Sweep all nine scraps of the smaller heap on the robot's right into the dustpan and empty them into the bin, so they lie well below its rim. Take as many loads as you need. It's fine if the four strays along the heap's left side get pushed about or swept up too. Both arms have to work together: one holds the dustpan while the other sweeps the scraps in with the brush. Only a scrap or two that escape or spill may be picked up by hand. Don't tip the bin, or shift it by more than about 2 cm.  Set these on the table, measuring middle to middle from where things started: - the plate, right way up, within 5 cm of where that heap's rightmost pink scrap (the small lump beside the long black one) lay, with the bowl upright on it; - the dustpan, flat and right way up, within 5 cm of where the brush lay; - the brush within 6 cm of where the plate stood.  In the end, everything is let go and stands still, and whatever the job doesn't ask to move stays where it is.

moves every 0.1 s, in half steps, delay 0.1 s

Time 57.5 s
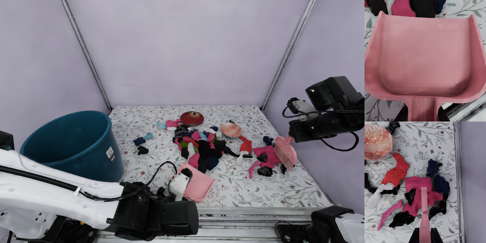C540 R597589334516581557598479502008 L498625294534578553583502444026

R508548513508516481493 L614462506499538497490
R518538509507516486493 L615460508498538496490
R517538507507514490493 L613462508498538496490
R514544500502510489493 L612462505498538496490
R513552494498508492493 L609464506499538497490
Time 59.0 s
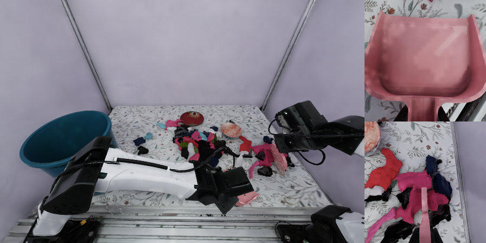C540 R597604336526577558596471496008 L537633300541586529555502416026

R506504499 L526498501500508493490
R506500499 L524502500500508493490
L520504499499508494490
L517508500501508496490
L514512497499508497490
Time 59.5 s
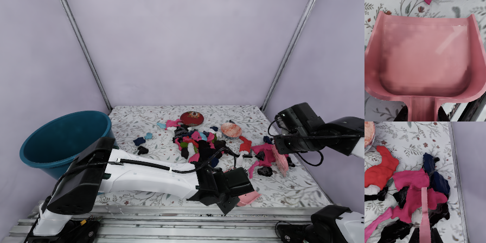C540 R597604336529577558595469494008 L539634300543585529554501416026

L513516499499508497490
L509514497499508497490
L508512496498506499490
L505512496500506500490
L505510496499506502490
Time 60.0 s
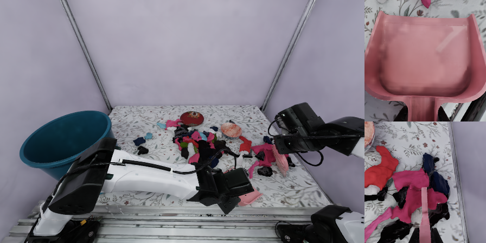C540 R597604336529576558595469494008 L540635300545584530554501416026

L503510495499506502490
L503510495499506502490
L503510495499506502490
L502508497
L501508496
L498506496
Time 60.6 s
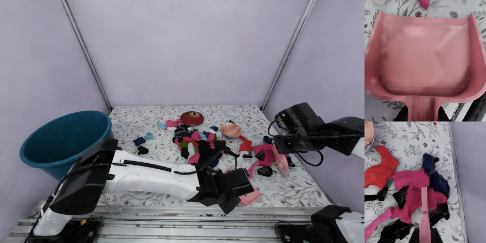C540 R597604336529576558595469494008 L541635301546584530553501415026

L496506495
L496506495
L496504495
L496504495
L496504495
L496504495
L496504495
L495504497
L495504497
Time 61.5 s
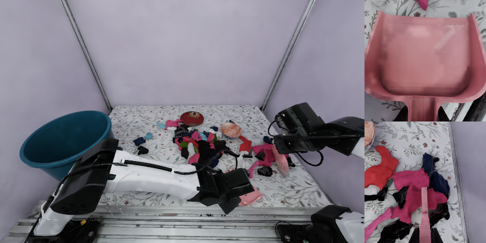C540 R597604336529576558595469494008 L541635301546584529553501415026

L498504496
L499502497
hold
hold
hold
L499504497
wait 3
R505500496499484504493 L498506499
R510498492499468504493 L498508499
R514498490500452507493 L498508499
R512502489498442506493 L498508499
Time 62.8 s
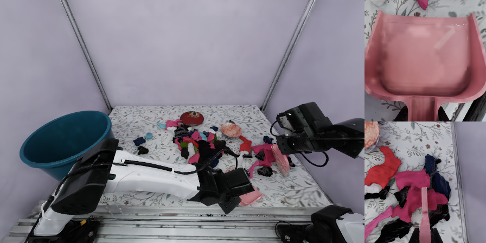C540 R599603335524576560596471500008 L541635301546584529553501415026

R498508492495434504493 L498508499
R489512495495428504493 L498508499
R480512494495424504493 L497508501
R478512493497424505493 L496510499
R472508491498422506493 L496510499
